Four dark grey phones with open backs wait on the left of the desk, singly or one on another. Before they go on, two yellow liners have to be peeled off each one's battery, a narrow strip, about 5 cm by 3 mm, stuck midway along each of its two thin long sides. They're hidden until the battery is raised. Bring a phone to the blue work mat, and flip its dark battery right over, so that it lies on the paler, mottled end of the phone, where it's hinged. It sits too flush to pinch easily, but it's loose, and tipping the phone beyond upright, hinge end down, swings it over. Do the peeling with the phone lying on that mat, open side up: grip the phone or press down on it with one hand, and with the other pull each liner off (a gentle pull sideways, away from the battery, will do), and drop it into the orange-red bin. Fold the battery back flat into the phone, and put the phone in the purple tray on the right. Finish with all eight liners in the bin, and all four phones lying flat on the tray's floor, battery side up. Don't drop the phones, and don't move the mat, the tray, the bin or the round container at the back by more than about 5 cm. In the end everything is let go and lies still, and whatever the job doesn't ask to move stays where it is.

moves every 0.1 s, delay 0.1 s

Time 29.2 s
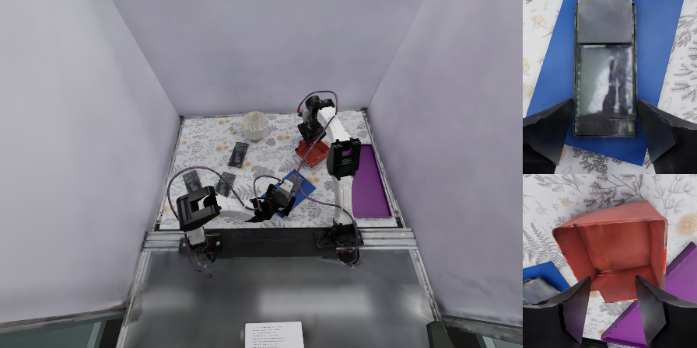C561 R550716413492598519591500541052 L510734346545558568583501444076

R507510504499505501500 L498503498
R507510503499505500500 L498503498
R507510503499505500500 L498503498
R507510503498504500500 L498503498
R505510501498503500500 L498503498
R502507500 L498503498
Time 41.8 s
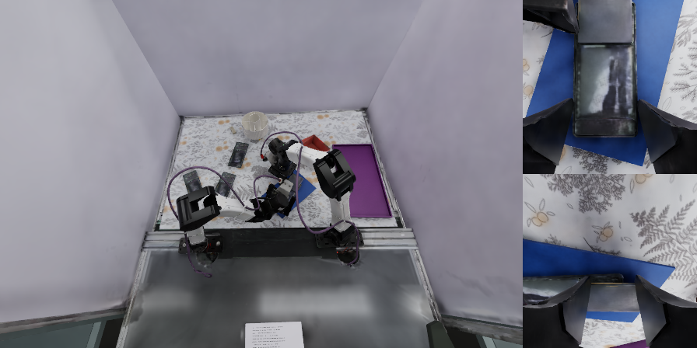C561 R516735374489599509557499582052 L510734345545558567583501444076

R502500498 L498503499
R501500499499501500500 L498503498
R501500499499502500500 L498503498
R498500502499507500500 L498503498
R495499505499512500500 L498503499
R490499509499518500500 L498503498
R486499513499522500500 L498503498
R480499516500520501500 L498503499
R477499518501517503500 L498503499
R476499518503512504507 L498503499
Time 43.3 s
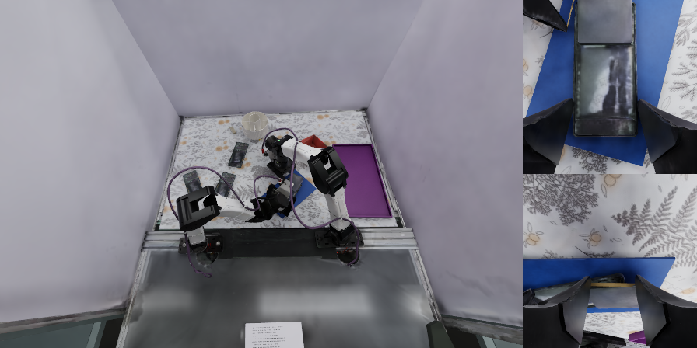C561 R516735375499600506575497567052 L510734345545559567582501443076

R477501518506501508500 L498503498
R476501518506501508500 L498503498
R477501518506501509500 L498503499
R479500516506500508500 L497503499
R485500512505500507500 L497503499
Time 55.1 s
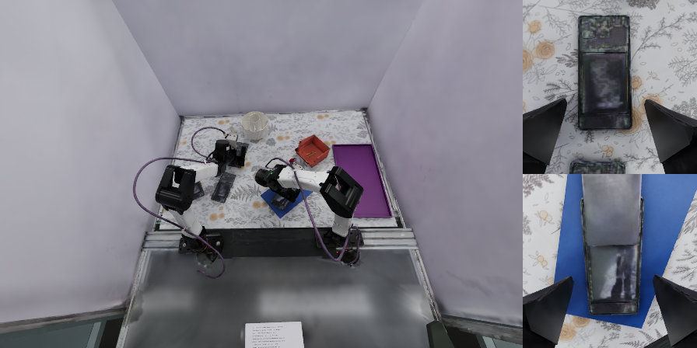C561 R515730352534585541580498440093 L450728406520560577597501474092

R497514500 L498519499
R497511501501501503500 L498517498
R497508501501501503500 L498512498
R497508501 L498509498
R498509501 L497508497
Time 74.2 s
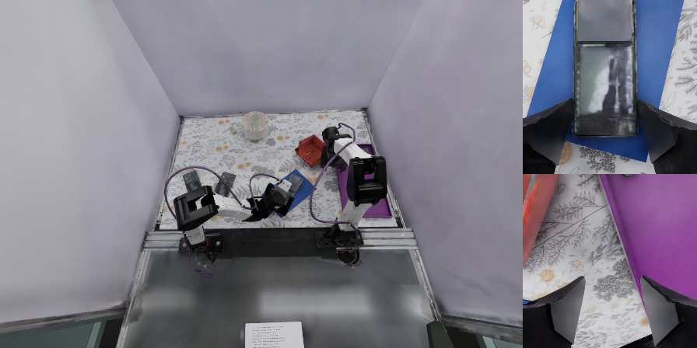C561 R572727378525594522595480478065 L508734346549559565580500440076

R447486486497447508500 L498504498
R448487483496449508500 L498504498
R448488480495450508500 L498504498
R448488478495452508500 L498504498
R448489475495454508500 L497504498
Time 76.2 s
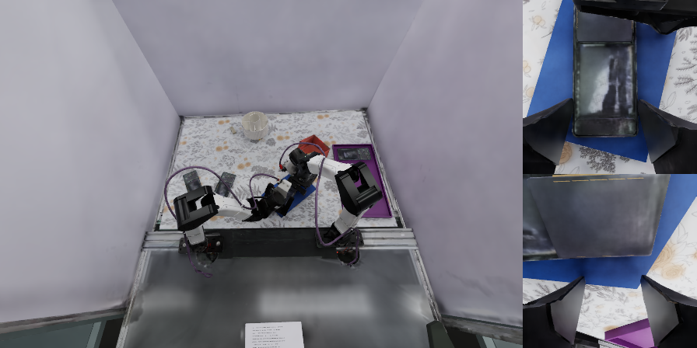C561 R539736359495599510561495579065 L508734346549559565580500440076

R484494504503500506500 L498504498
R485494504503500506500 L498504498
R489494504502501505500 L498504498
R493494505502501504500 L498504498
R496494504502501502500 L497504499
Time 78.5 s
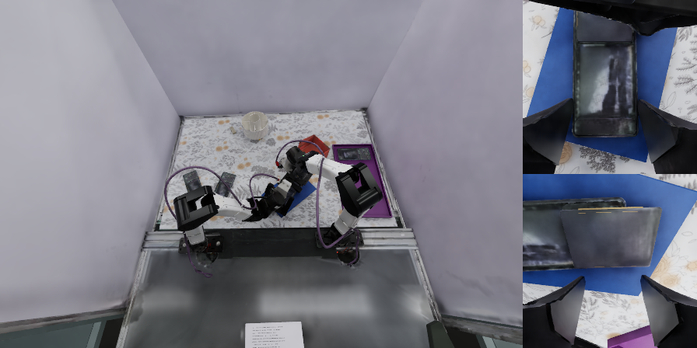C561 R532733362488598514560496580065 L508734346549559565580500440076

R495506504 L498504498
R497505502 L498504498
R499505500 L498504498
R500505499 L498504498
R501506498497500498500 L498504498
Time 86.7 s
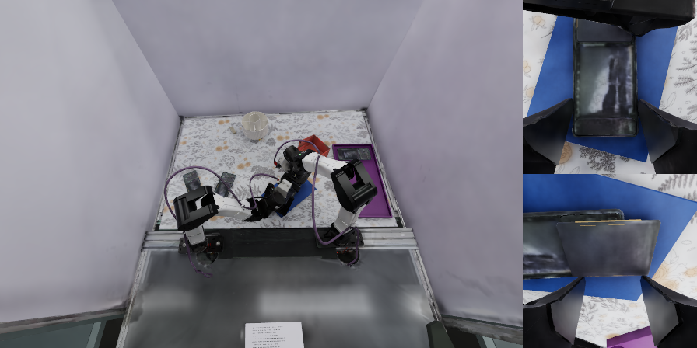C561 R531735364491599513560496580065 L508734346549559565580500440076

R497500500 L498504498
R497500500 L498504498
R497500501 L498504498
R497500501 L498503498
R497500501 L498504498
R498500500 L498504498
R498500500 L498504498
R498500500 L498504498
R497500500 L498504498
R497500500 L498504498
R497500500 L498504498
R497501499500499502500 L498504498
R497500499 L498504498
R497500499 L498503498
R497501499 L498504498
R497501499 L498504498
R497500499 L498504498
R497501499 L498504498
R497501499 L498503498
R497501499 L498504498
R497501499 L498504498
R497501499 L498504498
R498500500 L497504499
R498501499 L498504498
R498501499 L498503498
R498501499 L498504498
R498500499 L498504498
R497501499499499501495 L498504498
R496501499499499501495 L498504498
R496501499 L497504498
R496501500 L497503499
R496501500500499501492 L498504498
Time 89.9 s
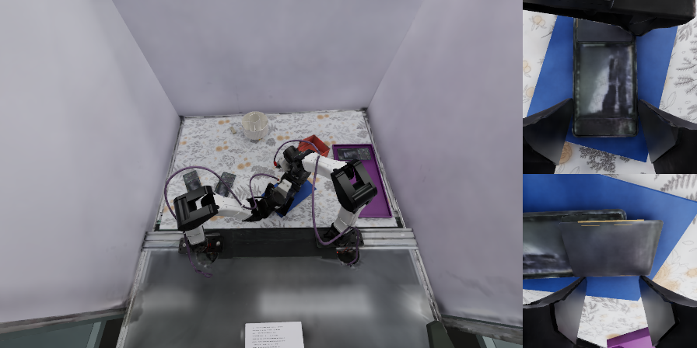C561 R531735363490599512560496580061 L508734346549559565580500440076

R496501500500499501492 L498504498
R496501500500499501493 L498503498
R497501501 L498504498
R497502501500499500492 L498504498
R497501501500499500492 L498504498
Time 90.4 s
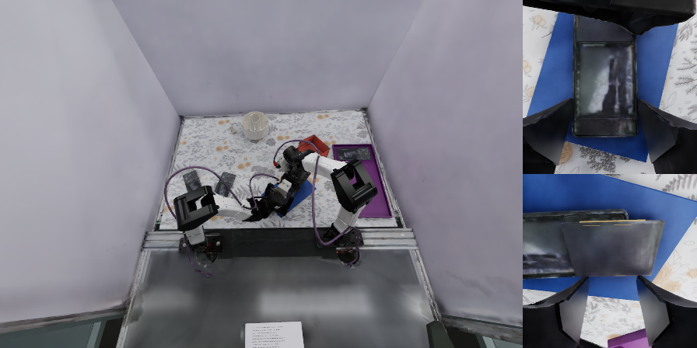C561 R531735363490599512560496580055 L508734346549559565580500440076

R497501501500499500493 L498504498
R498502501 L498504498
R498502501 L498504497
R498502501 L498504498
R498501501500500500504 L498504498
R498501501 L498503498
R498501501 L499504497
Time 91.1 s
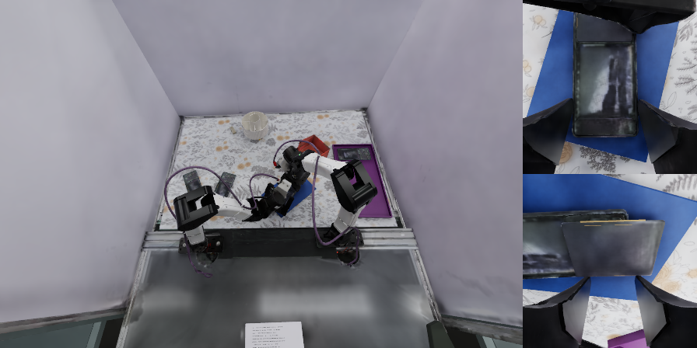C561 R531735363490599512560496580052 L508734346548559565580500440076

R498501501 L499504497
R498501501 L498504498
R498501501 L498504498
R498501501 L498503498
R499501500 L499504498
R499501500500502500500 L498504498
R503501498500507500500 L498504498
R506501496500511500500 L499504497
R511501493500517500500 L499503497
R516502490500522501500 L498504498
R520502487499522500500 L498504498
R524502484497520499500 L498504498
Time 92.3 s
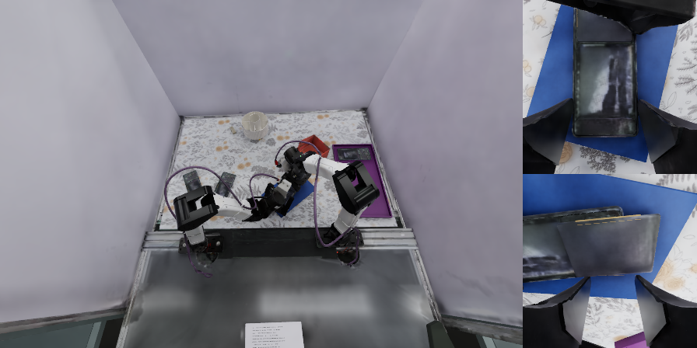C561 R531735362489598516567495574052 L508734346548559565580500440076

R524502484496514498507 L498504497
R525502484495510496500 L498504498
R525502485495507495500 L498503498
R525502486495506494500 L498504498
R524502487495505493500 L498504498
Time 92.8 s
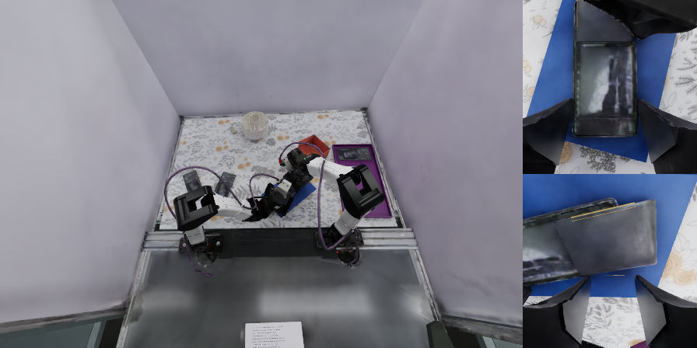C561 R531735361486597518574498567052 L508734346548559565580500440076

R525502488495505492500 L498504498
R526501492496505491500 L499503498
R528500493497505490500 L499503497
R527500493497504490500 L499504497
R524500492497503491500 L498504498
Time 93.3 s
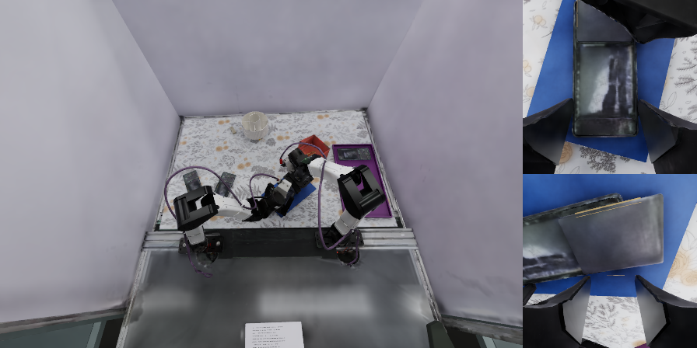C561 R532735360484597516576502565052 L508734346548559565580500440076

R518499492498502492500 L498504498
R512499494498500494500 L498504498
R507499496499500496500 L498504498
R503499498 L498504498
L498504498
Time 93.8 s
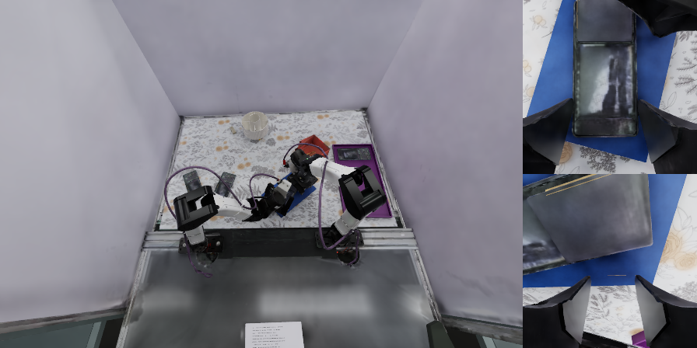C561 R537735358492599515577497563052 L508734346548559565580500440076

L499504497
R498499502 L498504498
R498500502 L498504498
R497500502 L498504498
R498500502 L499504497
R498500502 L499503497
R498500501 L498504498
L498503498
L498504498
R499496501 L498504498
R499493502 L498503498
R501482505 L498503498499500501490
R502472508 L498504498
R505460519 L498504498
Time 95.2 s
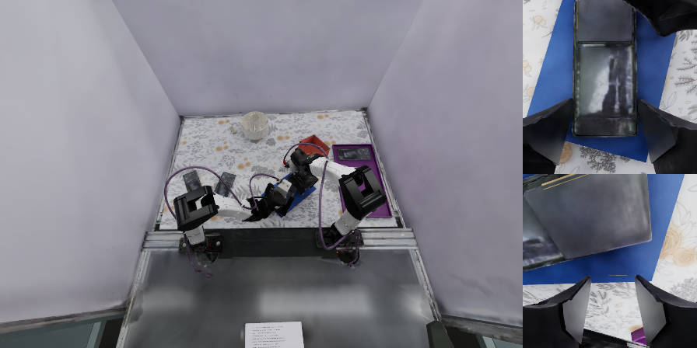C561 R537734358493599514578497563052 L508734346548559565580500440076

R509455526 L498504499
R514454540499499501500 L498504499
R517457548497498501500 L498504499
R519468556494498500500 L498504498
R519477559493497500500 L498504498
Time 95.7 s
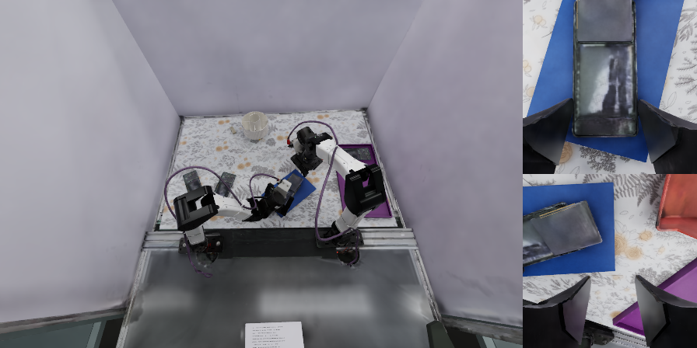C561 R541715375490597521580495560052 L508734346548559565580500440076

R519490561493496501500 L498504498
R519499562493496502500 L498504499
R517509555494497502500 L498504499
R514516549494497502500 L498503499
R509521532494497501500 L498504499
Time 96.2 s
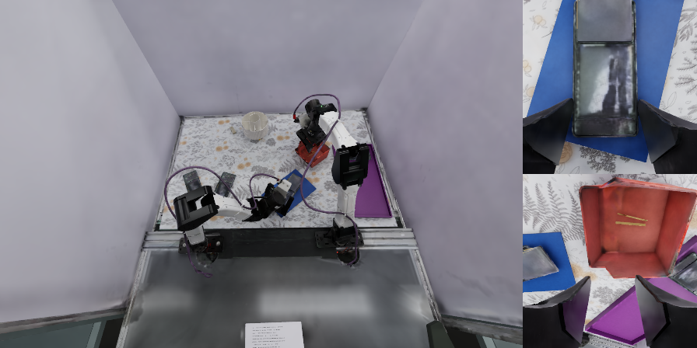C561 R548711404489597520580497559052 L508734346548559565580500440076

R506523521495496501500 L498504499
R503521509496497501500 L498504499
R502517505497497501500 L498504498
R501511505 L498504498
R501509504 L498504498
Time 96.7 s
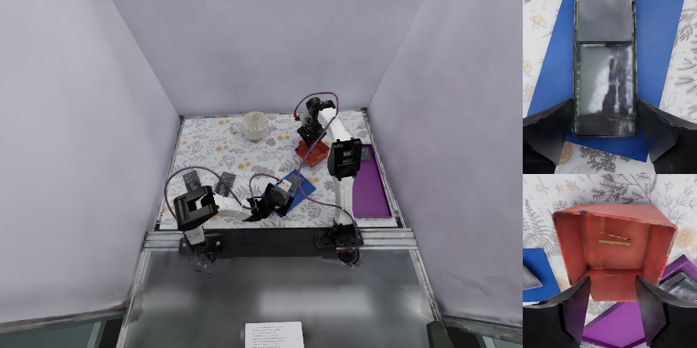C561 R551717412489598516579499561052 L508734346548559565580500440076

R500508504 L498503499
R500507504 L498504499
R500507504 L498504499
R500506504 L498504499
R500506504 L498503499
R500505503 L498504499
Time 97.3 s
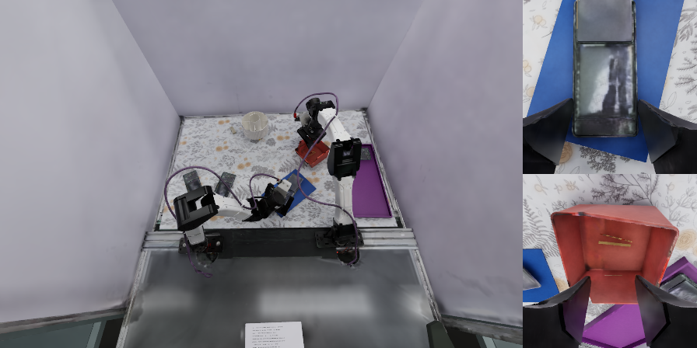C561 R551718412488598515579500562052 L508734346548559565580500440076

R500503501 L498504498
L498504498
L498504498
L498504499
L498504499
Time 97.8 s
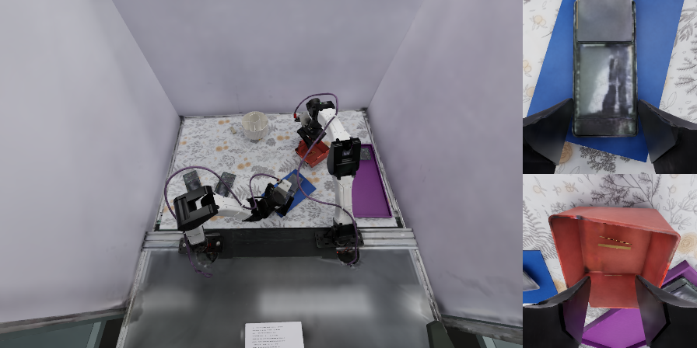C561 R551719412487598514578501562052 L508734346548559565580500440076

L498504499
L498504499
R500499501500501500514 L498504498
R500499501500501500512 L498503498
R500500500500501500509 L498504498
R500502498 L498504499
R501503497 L498503499
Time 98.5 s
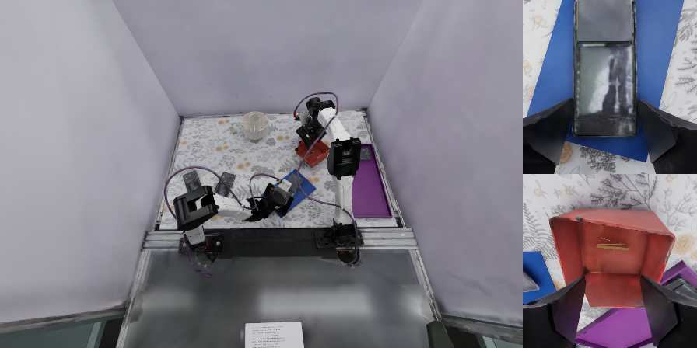C561 R550718413487598516578500562064 L508734346548559565580500440076

R501503498 L498504499
R501503498 L498504499
R500503498 L498503499
R501503498 L498503499
R501503498 L498504498
R500502498 L498504498
R500502498 L498504498
R500502498 L498504499
R500501498 L498504499
R500501498 L498504499
L498504499
L498504499
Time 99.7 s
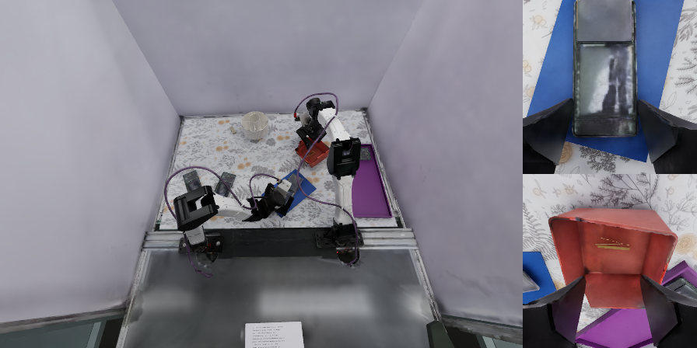C561 R551719413487598515579501562064 L508734346548559565580500440076

L498503499
L498504499
R500496500 L498503499
R500493500 L498504498
R499486500 L498504498
R497478499 L498504498
R487472492501497500500 L498504498
R478471483501495499500 L498503498
R461478466500491498500 L498503499
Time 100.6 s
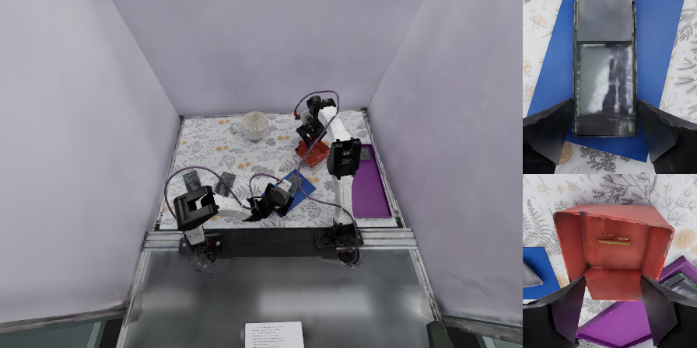C561 R550716412487598514579501562064 L508734346548559565580500440076

R446478454501488497500 L498504499
R436484447502486497506 L498504499
R434490453505487498506 L498504499
R439506459506489499500 L498504498
R443520463506492499500 L498504498
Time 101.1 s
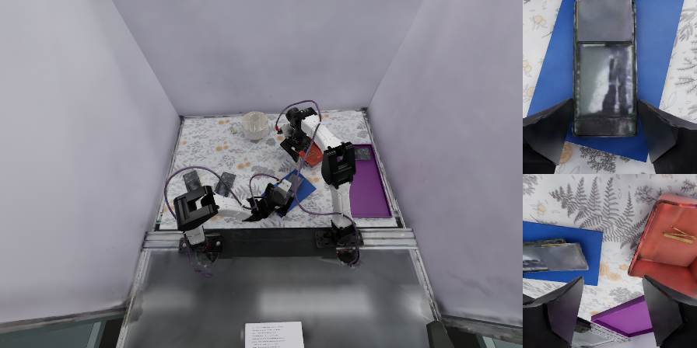C561 R530716391490599504567504574069 L508734346548559565580500440076

R452527472506494500500 L498504498
R457526480508496501500 L498504499
R469522492509498503500 L498504499
R478519499509499503500 L498503499
R487513504509500504500 L498504498
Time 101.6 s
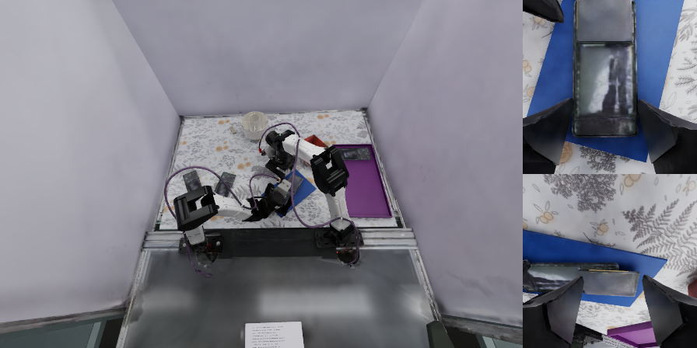C561 R515731376493600501560503580069 L508734346548559565580500440076

R492510505509500503500 L498503498
R495504504508500503500 L498504499
R495497505507499503500 L498504499
R496495504506499502500 L498503499
R496495504505499502500 L498503498
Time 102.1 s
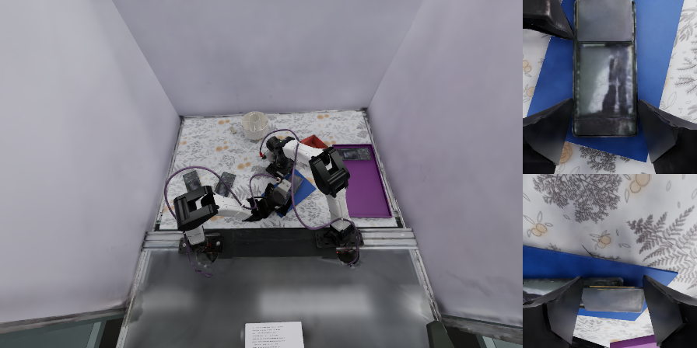C561 R515736375492600504561502579069 L508734346548559565580500440076

R496495504505499502500 L498504498
R496495504504499501500 L498504499
R495495503504499501500 L498504499
R495495503504499501500 L498504499
R496496504504499501500 L498504499
R496496504503499501500 L498503498
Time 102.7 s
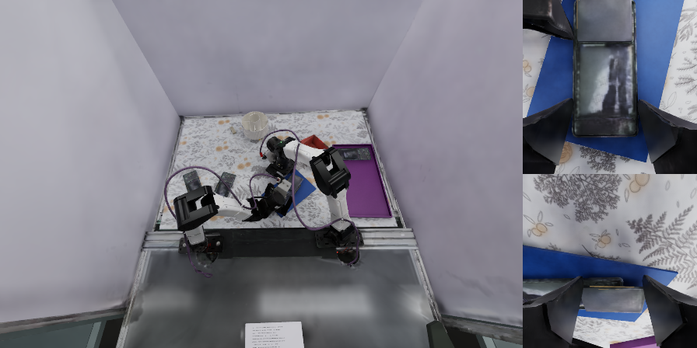C561 R515736375491599506561501579069 L508734346548559565580500440076

R496496504503499501500 L498503498
R497496502 L498503499
R499496500 L498504499
R500496499 L498504499
R500496499 L498504498
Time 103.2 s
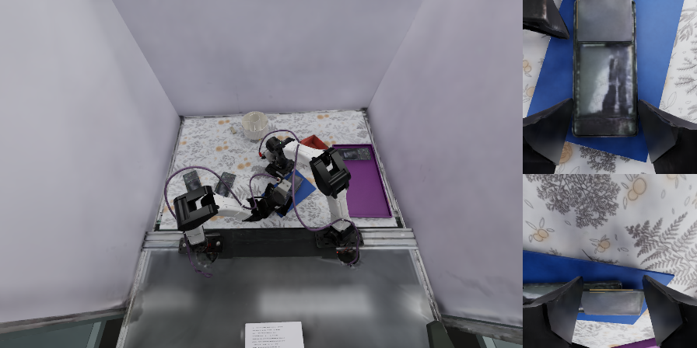C561 R514736376491599509561499579069 L508734346548559565580500440076

R501498499 L498503498
L498504499
L498504499
L498504499
R501500498 L498503498
R501500498 L498503498
R503501496 L498504499
R504501494 L498504499
R506501492 L498503499
R506501493 L498503498
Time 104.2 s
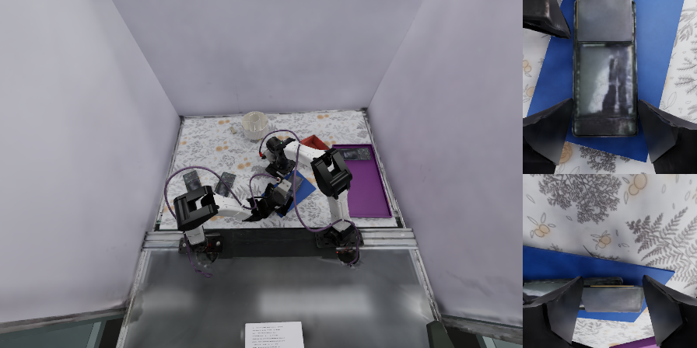C561 R515735375491599509561499579069 L508734346548559565580500440076

R505501495 L498504499
R503501498 L498504499
R502501500 L498503499
R502502500 L498503498
R502502499 L498504498
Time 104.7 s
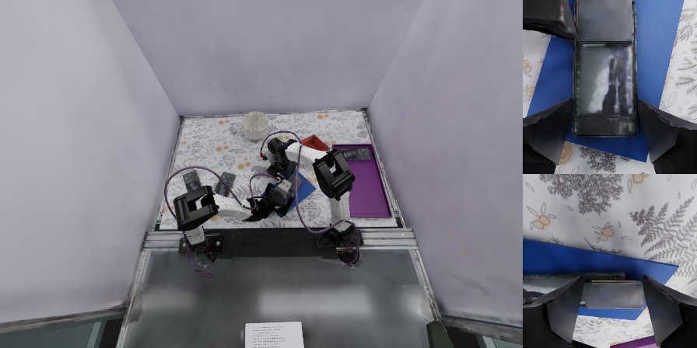C561 R516735374490599509561499580069 L508734346548559565580500440076

R501502499 L498504499
R501502499 L498504499
R501502499 L498503499
R501502499 L498503499
R501501499 L498504499
L498504499
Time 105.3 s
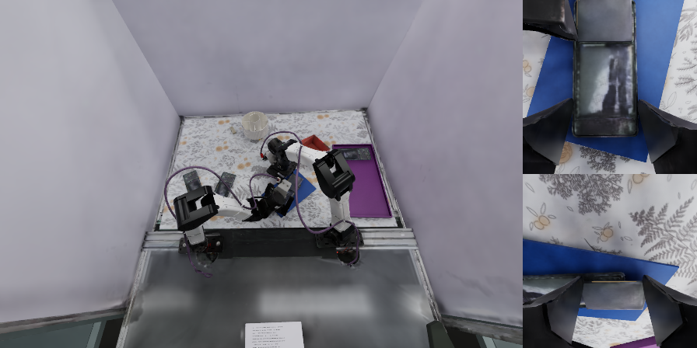C561 R515735374490599509561499580069 L508734346548559565580500440076

L498503498
L498504498
L498503499
L498504499
L498504499
L498503499
R501501500 L498503499
L498503498
L498504498
L498504499
L498504499
L498503499
L498503498
L498503498
L498504499
L498504499
L498504499
L498504498
L498504499
L498503499
L498503499
R501501500499500500490 L498503498
R502501499499500500490 L498503498
R502501499499500500485 L498504499
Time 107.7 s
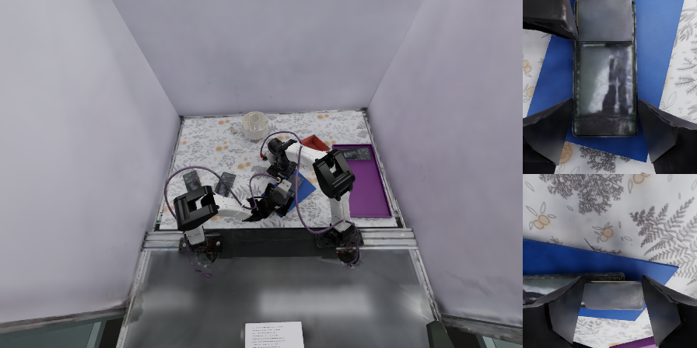C561 R516735374490599509560498580064 L508734346548559565580500440076

R502501498499500500492 L498504499
R501501498499500500495 L498503499
R501501498 L498504498
R501501498499501500494 L498503498
R501501498499501500494 L498504498
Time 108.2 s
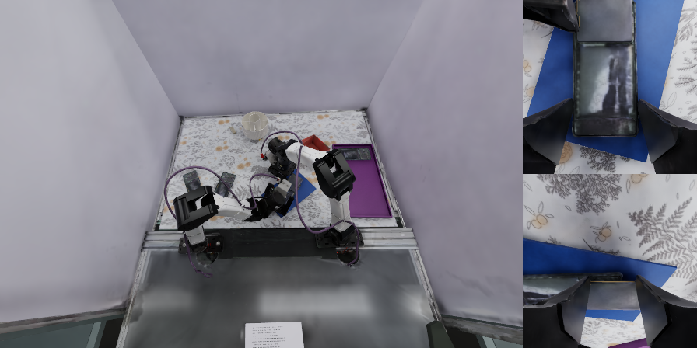C561 R516735374490599509560498580053 L508734346548559565580500440076

R501501498499501500495 L498504499
R501501498 L498503499
R501501498 L498503499
R501501498499501500504 L498503499
R501501498 L498504498
R501501498 L498504498
R501501498 L498504499
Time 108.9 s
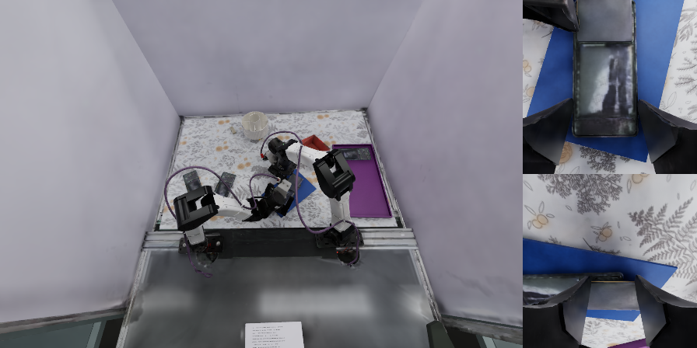C561 R516735374490599509560499580051 L508734346548559565580500440076

R501501498 L498503499
R501501498 L498504499
R501501498 L498504498
R501500499 L498503498
R500500500499502499500 L498503499
R497500502499507499500 L498504499
R495500505500512499500 L498504499
R490500509500517499500 L498503499
R486499513499521499500 L498504498
R482499515500519499500 L498504498
R479499517501516501500 L498503499
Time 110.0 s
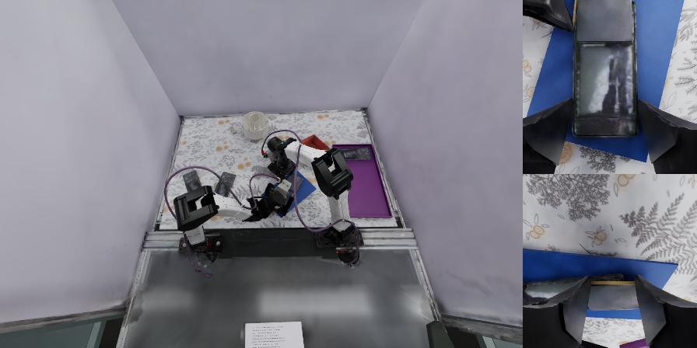C561 R515735375493599508570499571051 L508734346548559565580500440076

R479499517503510502507 L498504499
R479499517504505502500 L498504499
R483497515505501502500 L498503498
R484494514505500502500 L498503498
R485492514506499502500 L498503499
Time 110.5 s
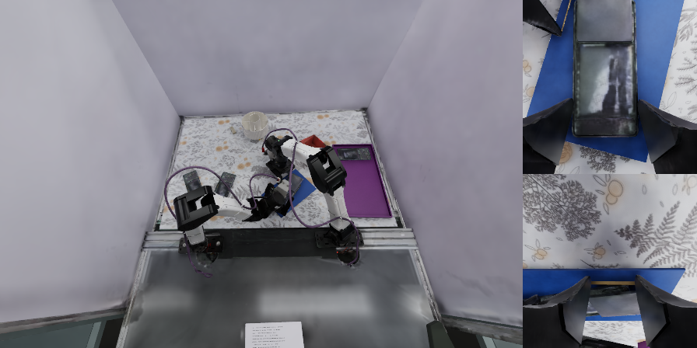C561 R513737377495600505578501562052 L508734346548559565580500440076

R485492514506499503500 L498503499
R485493514506498503500 L498504499
R486493514506498502500 L498504499
R487494513506498502500 L498504499
R491497509505498501500 L498503498
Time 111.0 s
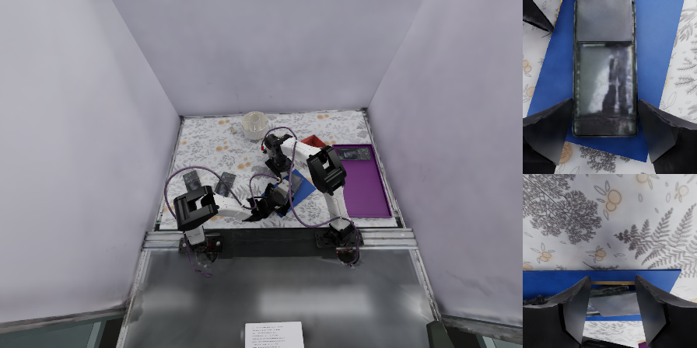C561 R511735379493599508579501562052 L508734346548559565580500440076

R495499504503499500500 L498504498
R498500503 L498503498
R499500503 L498503499
R500500503 L498504499
L498504499
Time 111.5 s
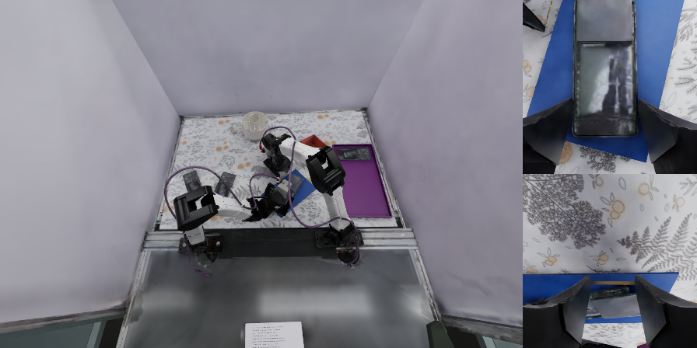C561 R510735380493599510578499563052 L508734346548559565580500440076

L498503499
L498503498
L498504498
L498503499
R501496500 L498503499
R501493501 L498503499
R503483503 L499501499
R505474503 L499500499
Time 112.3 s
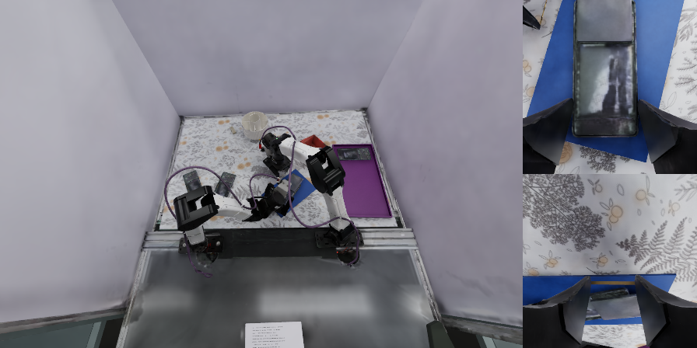C561 R509734381492599512578499563052 L508734346548559565580500440076

R515464507499502500500 L499499499
R525457511498504500500 L499498499
R542452520498507500500 L499498499499500501518
R554449526499509501500 L499498499499500501518
R563457530499511501500 L499498499499500501516
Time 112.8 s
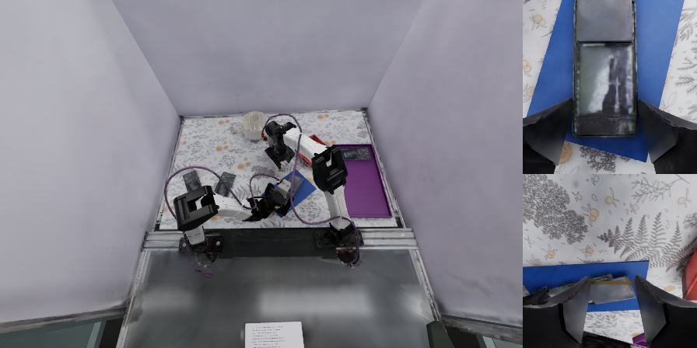C561 R514721389491598515582498558052 L508734346548559565580501440084

R567468530498511501500 L502497500
R567484531497510501500 L502495500
R564499532496509502500 L502493500
R554515526495506502500 L502484500
R544520520495503502500 L502476500
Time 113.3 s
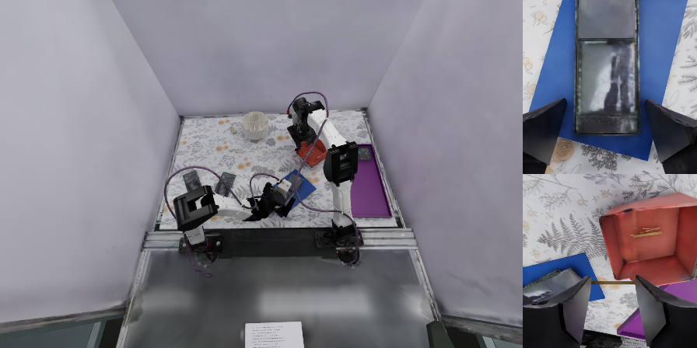C561 R539711407493597521591498540052 L508734346547560564580501440092

R527520511496500502500 L502465500
R515517508498498502500 L503454502502500498500
R507513504499497502500 L506450505504499495500
R505511504500497502500 L512446508506499492500
R505509502500498502500 L518447511508498488500
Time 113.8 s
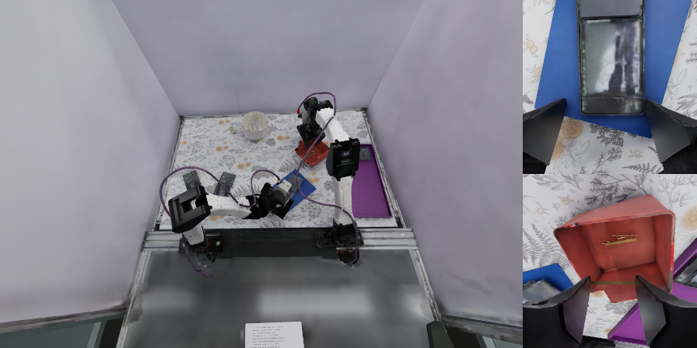C561 R549717411494598518593499537052 L503734342541570558578506438092

R505509499499498502500 L522450513508498486500
R504509497498498502500 L523453514509498484500
R504507496497498502500 L525453514509498484500
R503506496498498502500 L525453514510498483500
R504506496497499502500 L525453515510498483500
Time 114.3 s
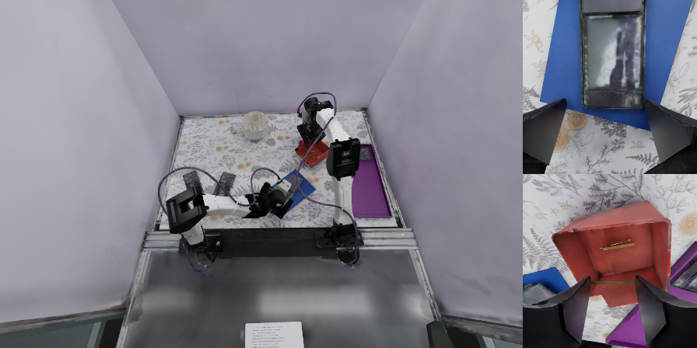C561 R549718413493598520592499538052 L502732342539572557578508438093

R504506495 L524456514509498484500
R502503497 L522464513508498486500
R500502497 L517477510506498490500
R499501497 L510490506504499494500
R499501498 L506497503502499496500
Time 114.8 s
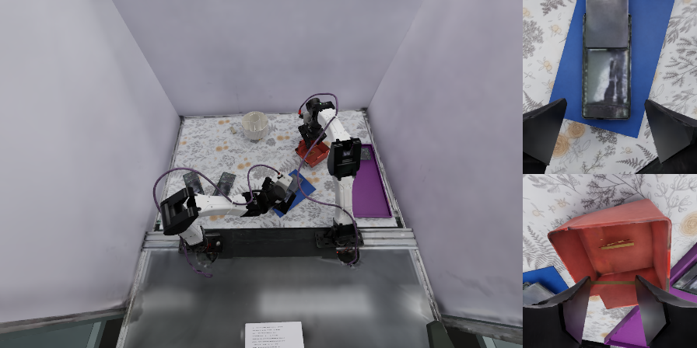C561 R550719412491598518592501539052 L507721345546563563579503439093

R499501498 L504499502
L501502501
L499504499
L498505499
L497506499
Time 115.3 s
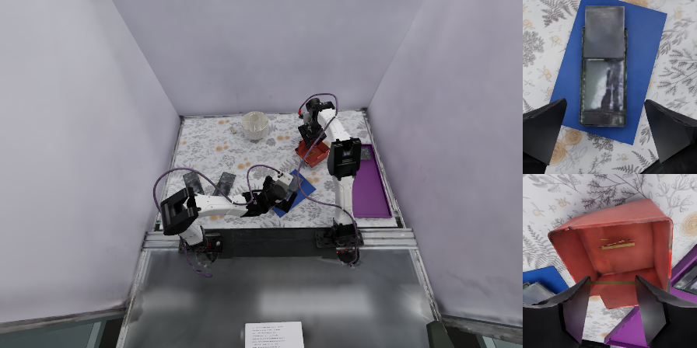C561 R550719412491598518592501539052 L509719346548560564580501440093

L497506498
L497506498
L497506499
L497506498
L497506498
R500499501501500499514 L497506499
R500499501501500499512 L497506499
R500499501501500500509 L498505499
L499504499
